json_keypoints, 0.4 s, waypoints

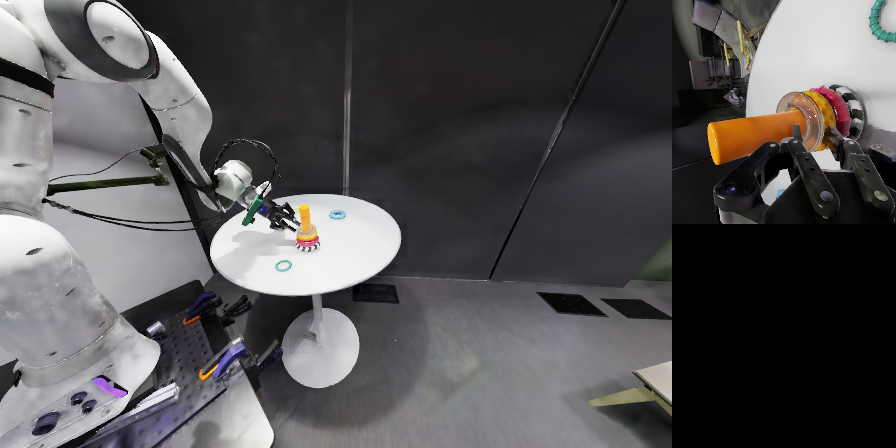R 554 130 100, 51 -63 -59, -38 45 -81, 30. Camera 192 -485 498, 61 63 -49, 72 -70 -1
{"arm": {"points": [493.2, 205.4, 170.1, 563.7, 118.6, 119.9, 544.7, 141.3, 79.2]}}

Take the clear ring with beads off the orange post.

{"arm": {"points": [497.6, 201.3, 164.7, 568.6, 116.3, 112.3, 549.6, 139.2, 72.7]}}
